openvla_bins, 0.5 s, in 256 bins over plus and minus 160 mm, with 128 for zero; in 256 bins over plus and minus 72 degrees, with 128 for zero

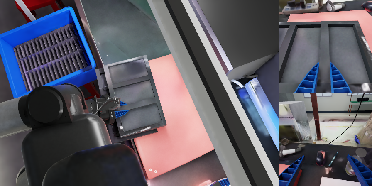R 353 346 849, 83 -37 41, 49 84 -24, 102. L -63 65 1058, 77 -2 63, 26 92 -28, 24. Camera 1158, 0 -29 -96

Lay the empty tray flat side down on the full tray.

128 128 128 128 128 128 255 129 127 128 128 128 128 0
